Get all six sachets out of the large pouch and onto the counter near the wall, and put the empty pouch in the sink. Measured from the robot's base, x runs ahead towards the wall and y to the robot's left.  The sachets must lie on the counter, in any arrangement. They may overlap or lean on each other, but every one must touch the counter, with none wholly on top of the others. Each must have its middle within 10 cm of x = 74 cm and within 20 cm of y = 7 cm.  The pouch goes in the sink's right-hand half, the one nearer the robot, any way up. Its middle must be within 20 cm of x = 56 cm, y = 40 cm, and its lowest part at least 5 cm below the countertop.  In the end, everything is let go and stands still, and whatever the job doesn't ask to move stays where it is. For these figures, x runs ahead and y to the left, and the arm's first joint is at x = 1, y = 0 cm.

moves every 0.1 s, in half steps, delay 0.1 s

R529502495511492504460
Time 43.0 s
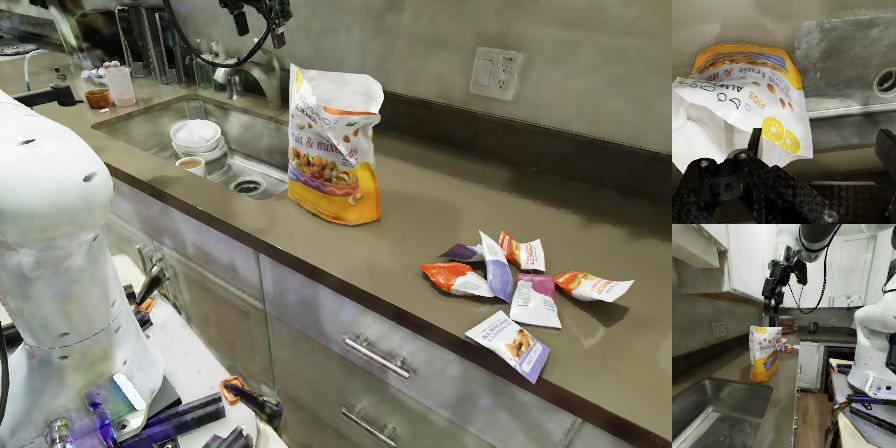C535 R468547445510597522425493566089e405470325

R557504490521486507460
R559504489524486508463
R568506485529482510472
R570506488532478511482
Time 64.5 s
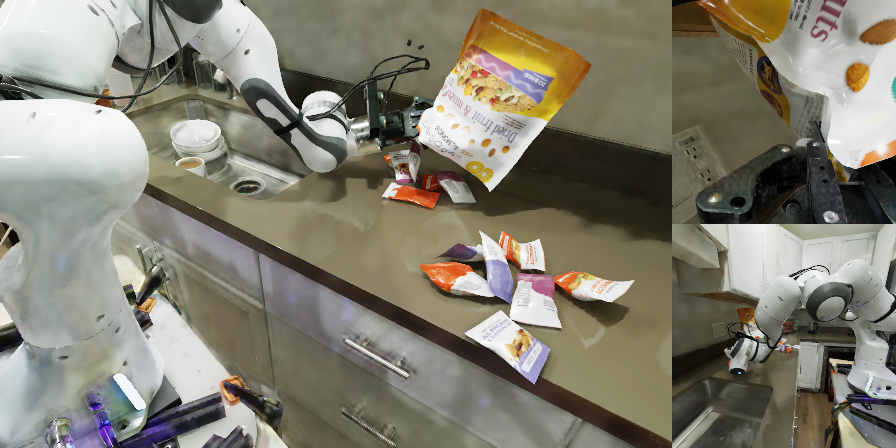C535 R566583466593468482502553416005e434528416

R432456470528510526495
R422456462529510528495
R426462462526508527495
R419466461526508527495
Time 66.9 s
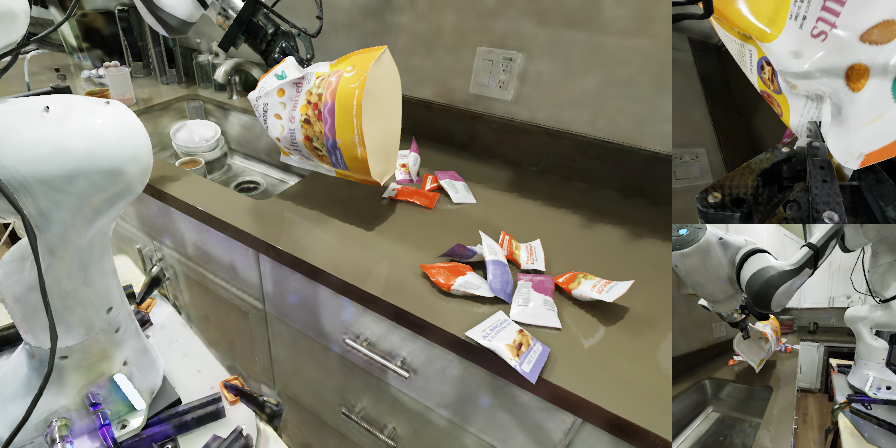C535 R491569466576558472437576487005e421477378

R442498528528510522495
R442490537532512525495
R445476547538512528495
R448464554539514530495
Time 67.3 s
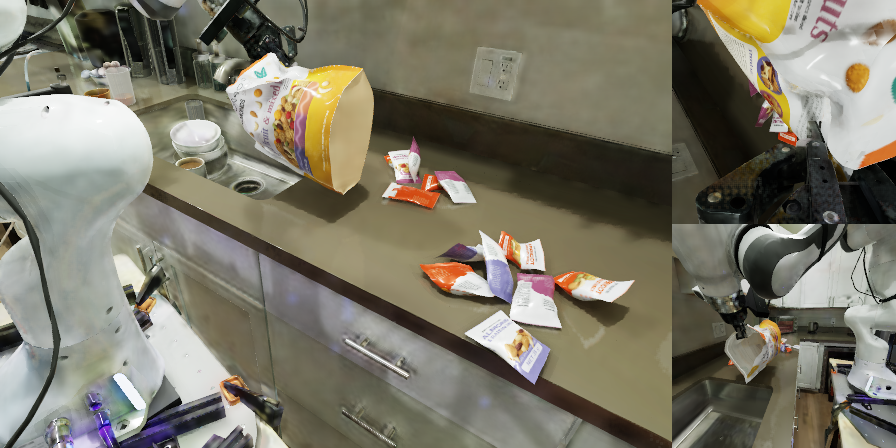C535 R481569471567571479427569502005e421475374

R457454558539514530495
R465450561540514532495
R475460559536514529495
R482472551532512525495
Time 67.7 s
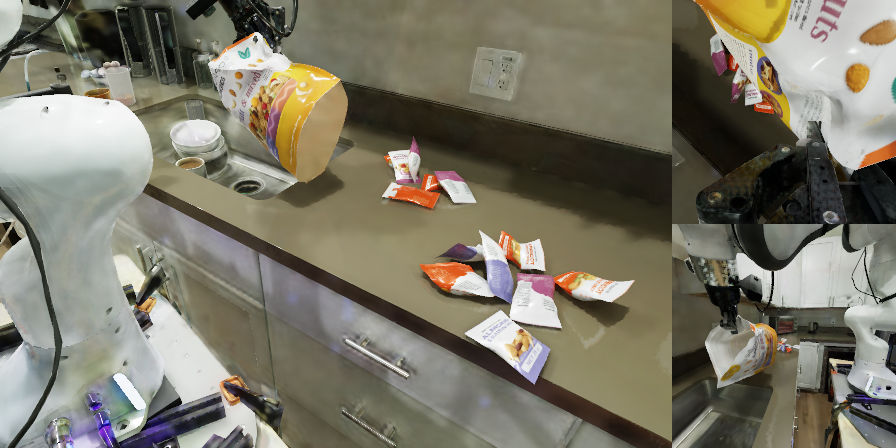C535 R472562480553585493418553520005e423473370

R490486543526510521495
R494498529516508515495
R499508525512508512495
R502512523511506510495
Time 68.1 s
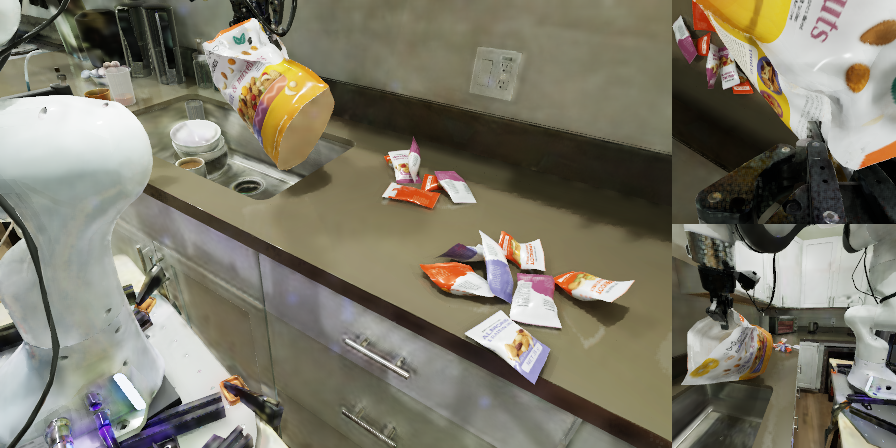C535 R469559486543590503413540530005e424472367

R505516524511506508495
R506518522511506508495
R507522519509506509495
R507524519509506509495
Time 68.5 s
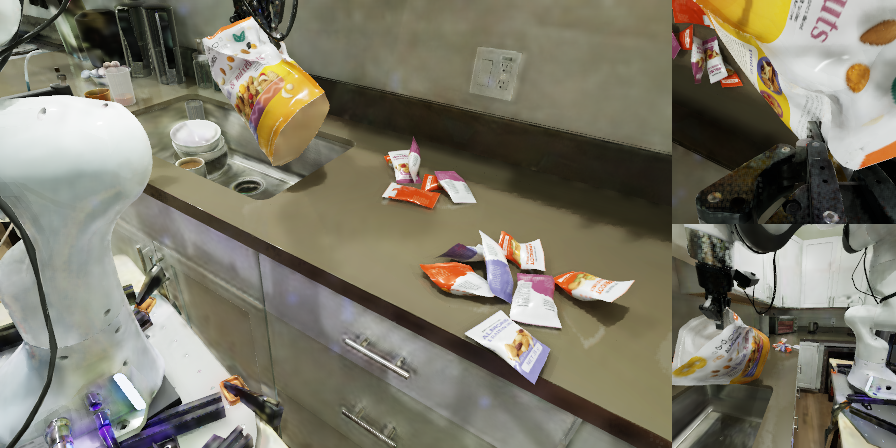C535 R469558489538592509412533534005e424472367

R506524517506506508495
R508524512503504505495
R508522507
R509522505
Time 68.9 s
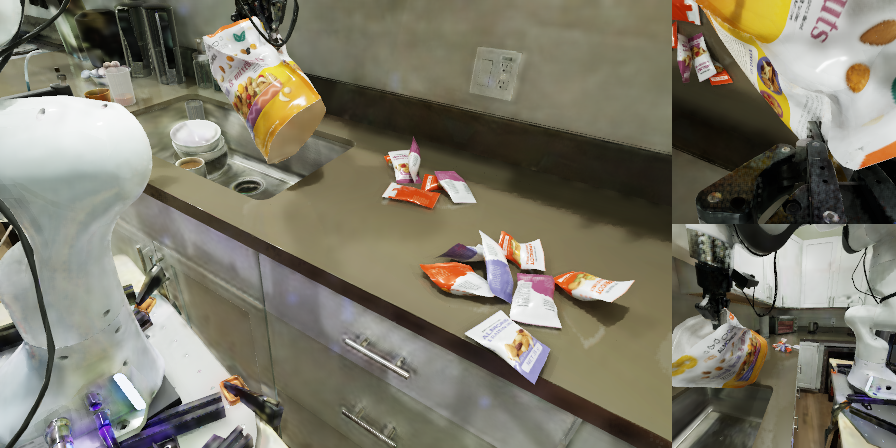C535 R468559491535593512412528537005e425472367

R508522503
R510522502
R510522502
R508518503
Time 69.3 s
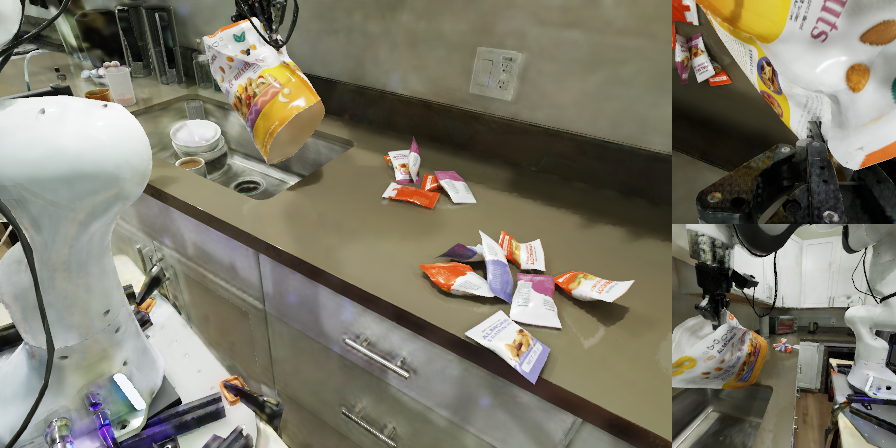C535 R468559491534593512412528538005e425473368

R506514504
R504506503
hold
R499494503
